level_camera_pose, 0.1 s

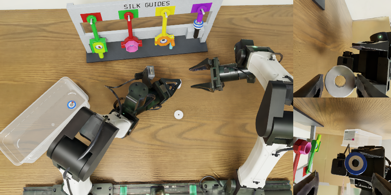R 164 779 334, -92 40 1, 3 10 -99, 57. L 101 789 314, 80 25 55, 28 -96 2, 33. Camera 904, 0 95 32, 100 0 0
R541695334408540501503510401057 L525697328580525555528404502033

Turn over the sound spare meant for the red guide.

R537695330406534498502501400058 L525694329579522557526404501000
